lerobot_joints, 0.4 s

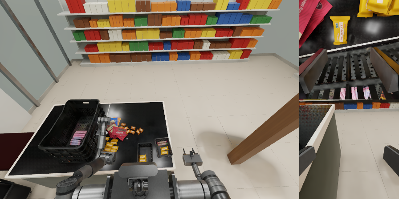R joints 62 -74 -76 -119 28 25 -7, 374 -425 105, 93 -1 -37, -2 -100 -1, 80. L joints -128 -102 93 -82 21 119 102, 560 439 120, 4 18 -98, -98 20 0, 51. Camera -101 -47 1312, 70 -2 -71, -4 -100 -1
{"right_j1.pos": 61.5, "right_j2.pos": -73.8, "right_j3.pos": -75.8, "right_j4.pos": -118.7, "right_j5.pos": 28.3, "right_j6.pos": 25.1, "right_j7.pos": -7.4, "right_grip.pos": 100, "left_j1.pos": -128.1, "left_j2.pos": -102.4, "left_j3.pos": 93.1, "left_j4.pos": -82.1, "left_j5.pos": 21.3, "left_j6.pos": 118.9, "left_j7.pos": 102.5, "left_grip.pos": 64}

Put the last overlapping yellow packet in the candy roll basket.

{"right_j1.pos": 61.5, "right_j2.pos": -73.8, "right_j3.pos": -75.8, "right_j4.pos": -118.7, "right_j5.pos": 28.3, "right_j6.pos": 25.1, "right_j7.pos": -7.4, "right_grip.pos": 99, "left_j1.pos": -127.9, "left_j2.pos": -101.8, "left_j3.pos": 92.0, "left_j4.pos": -79.4, "left_j5.pos": 19.9, "left_j6.pos": 116.1, "left_j7.pos": 103.0, "left_grip.pos": 64}
